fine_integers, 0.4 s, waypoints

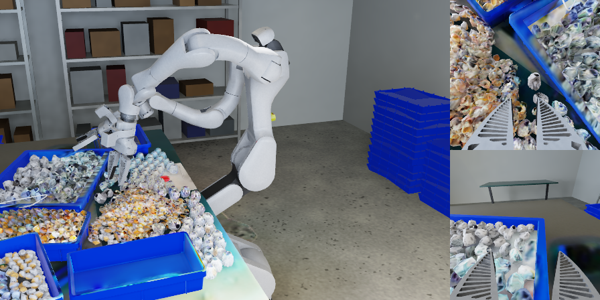R 514 -217 118, 89 2 -46, 1 -100 -3, 119. L 331 167 100, 24 -2 -97, 67 -72 18, 47. Base. Camera 208 1859 816, -16 -93 -34, -99 17 0
51382,-21724,11776,-26537,122,-16208,11931,33078,16725,9973,27907,11302,3294,4710,0,0,0

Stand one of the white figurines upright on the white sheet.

51367,-21725,11761,-26527,122,-16225,11908,33086,16728,9976,27912,11309,3299,4785,1916,-122,-64
